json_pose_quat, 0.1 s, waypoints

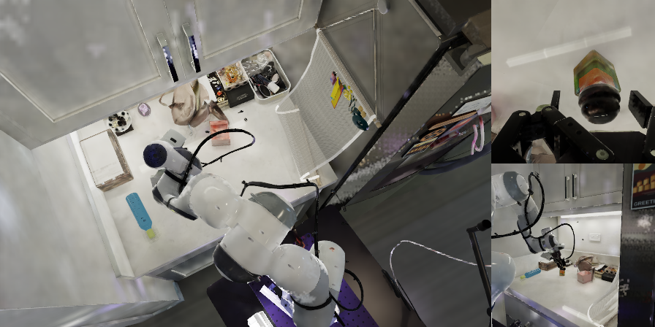R 666 132 63, 34 -16 -93, 42 91 0, 74. Camera 92 186 1379, 28 -19 -94, -56 -83 0
{"arm": {"position": [0.666, 0.132, 0.063], "rotation": [0.185, 0.212, 0.959, -0.041], "gripper": 0.074}}

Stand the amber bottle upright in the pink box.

{"arm": {"position": [0.672, 0.135, 0.065], "rotation": [0.186, 0.209, 0.959, -0.041]}}
